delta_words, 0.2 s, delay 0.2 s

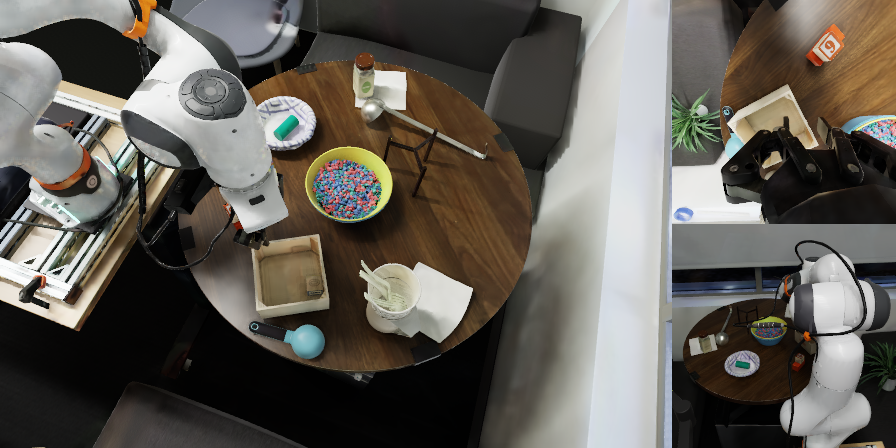R -117 697 330, 4 100 -1, 34 -1 94, 45. Camera 817, 0 90 44, 100 -1 0

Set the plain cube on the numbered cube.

R right 73 down 32 near 63 ccw 23 tipleft 3 close 1
